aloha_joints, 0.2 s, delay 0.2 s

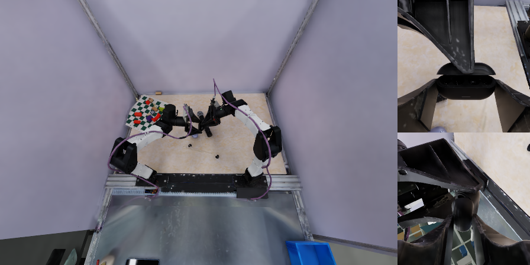R joints 23 97 84 -45 -56 38, 281 -25 251, -6 88 -47, -1 -47 -88, 23. L joints -28 84 53 15 60 12, 272 -1 236, 1 -99 -15, -100 -2 5, 69. Camera -186 -29 974, 49 4 -87, 1 -100 -4
[-0.489, 1.463, 0.925, 0.257, 1.052, 0.207, 0.79, 0.398, 1.685, 1.464, -0.786, -0.977, 0.664, 0.27]

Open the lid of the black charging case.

[-0.443, 1.571, 0.738, 1.066, 1.098, -0.222, 0.32, 0.335, 1.629, 1.062, 0.079, -1.270, 1.179, 0.21]
